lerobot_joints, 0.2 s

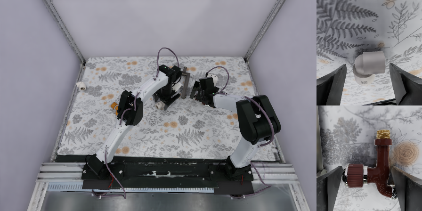R joints 15 104 55 1 16 28, 420 -209 26, 69 -7 -72, -24 -96 -14, 85. L joints -38 151 144 -82 -1 7, 372 20 27, 0 0 -100, -71 -70 0, 72. Camera -108 17 853, 49 2 -87, 1 -100 -2
{"right_j1.pos": 15.2, "right_j2.pos": 103.9, "right_j3.pos": 54.6, "right_j4.pos": 1.3, "right_j5.pos": 15.8, "right_j6.pos": 27.6, "right_grip.pos": 100, "left_j1.pos": -38.1, "left_j2.pos": 151.5, "left_j3.pos": 143.5, "left_j4.pos": -82.3, "left_j5.pos": -1.2, "left_j6.pos": 6.8, "left_grip.pos": 85}

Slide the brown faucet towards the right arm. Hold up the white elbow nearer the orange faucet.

{"right_j1.pos": 15.2, "right_j2.pos": 103.9, "right_j3.pos": 54.6, "right_j4.pos": 1.3, "right_j5.pos": 15.8, "right_j6.pos": 27.6, "right_grip.pos": 100, "left_j1.pos": -38.2, "left_j2.pos": 151.7, "left_j3.pos": 142.6, "left_j4.pos": -81.9, "left_j5.pos": -1.4, "left_j6.pos": 7.1, "left_grip.pos": 85}
